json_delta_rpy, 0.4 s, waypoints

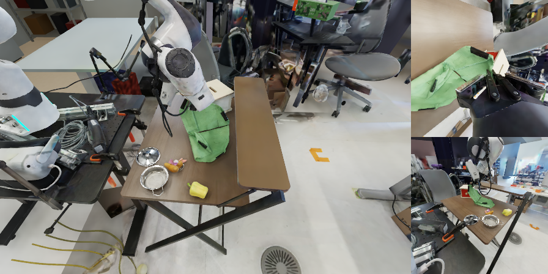R 635 142 162, 1 67 -75, 9 74 66, 8. Camera 734 -503 613, -7 69 -72, 99 11 0

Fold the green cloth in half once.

{"arm": {"position": {"x": 16.3, "y": -25.2, "z": 6.3}, "rotation": {"roll": 9.6, "pitch": 4.1, "yaw": 1.8}, "grip": 0.00}}
